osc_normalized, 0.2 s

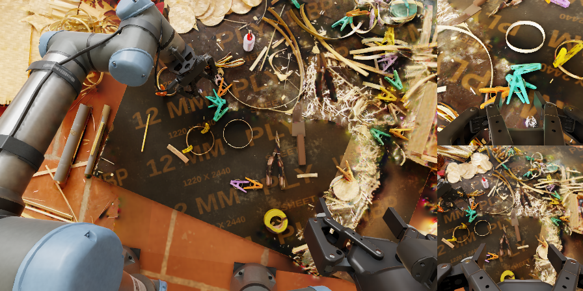R 374 -287 422, 48 -1 -88, -1 -100 1, 88. L 604 -19 42, -35 -49 -80, -76 65 -7, 50. Camera 438 -109 763, 0 6 -100, 11 -99 -6

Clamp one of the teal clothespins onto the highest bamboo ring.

[0.000, 0.000, 0.000, 0.000, 0.000, 0.000, -1.00, 0.003, -0.002, -0.041, 0.000, 0.000, 0.000, -0.15]
